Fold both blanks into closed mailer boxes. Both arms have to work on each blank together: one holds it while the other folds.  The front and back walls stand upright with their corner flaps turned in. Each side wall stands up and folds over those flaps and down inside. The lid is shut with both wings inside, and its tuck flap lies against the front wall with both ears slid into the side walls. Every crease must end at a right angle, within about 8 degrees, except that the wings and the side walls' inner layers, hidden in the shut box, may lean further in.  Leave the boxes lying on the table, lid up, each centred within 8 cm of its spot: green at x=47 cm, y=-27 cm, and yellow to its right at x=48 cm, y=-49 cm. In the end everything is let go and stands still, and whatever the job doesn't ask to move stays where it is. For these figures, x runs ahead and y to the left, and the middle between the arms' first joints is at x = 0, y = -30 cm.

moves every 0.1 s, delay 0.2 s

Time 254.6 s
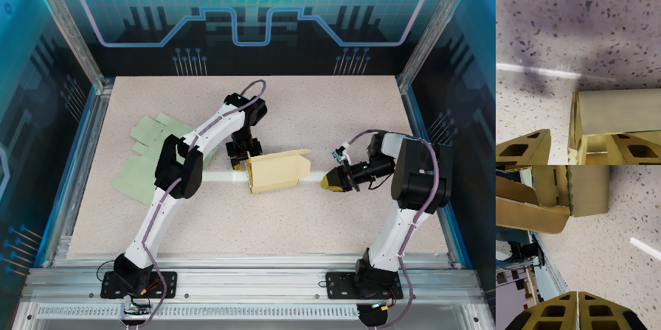C561 R556721356412547491547588503000 L500733378512598481597492521039

L497502497499501505495
L497502496499500506490
L496501493497500506490
L497500493497500505490
L497500494497500505490
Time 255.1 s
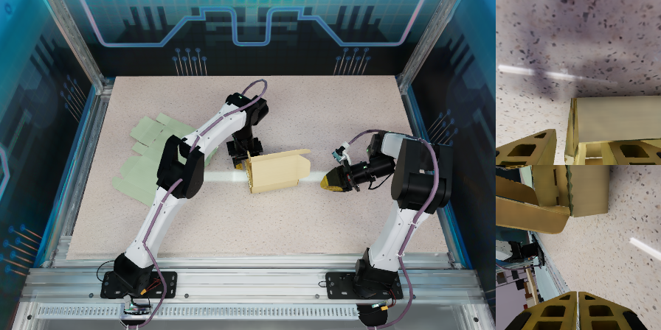C561 R556721356412547491547588503000 L500734379509598483598494521029

L496500493497500504490
L497500493497501503490
L497500494498501503492
L498500497499501502494
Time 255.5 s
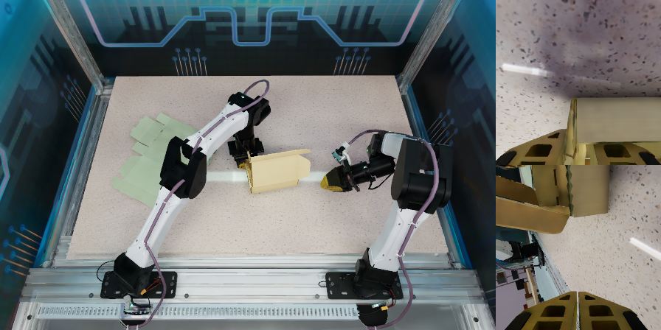C561 R556721356412547491547588503000 L499734379506598481598498521011

L500500499500500501495
L500500500500500500495
L500500500500500500495
L500500500500500500505
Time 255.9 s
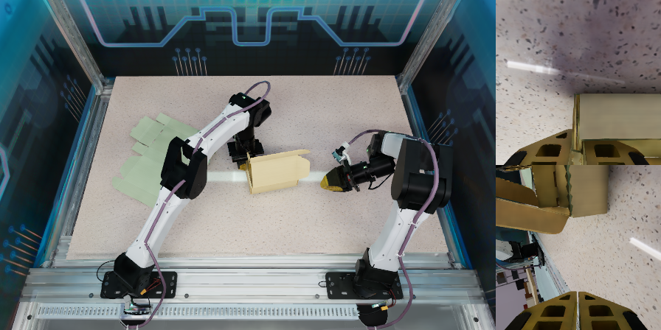C561 R556721356412547491547588503000 L499734378505598480598499520006

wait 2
R496493504499497504500
R492486509498495507500
R489484515497494510500
R488488515494494512500
R480496507493497510500
